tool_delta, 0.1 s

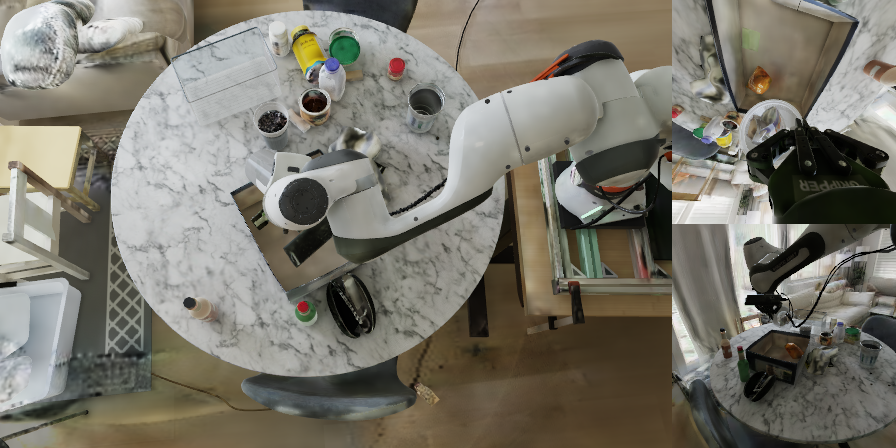R -125 988 348, -23 92 31, -76 3 -65, 6. Camera 1232, 0 95 30, 100 0 0

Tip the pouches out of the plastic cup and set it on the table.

R497498508495473493494
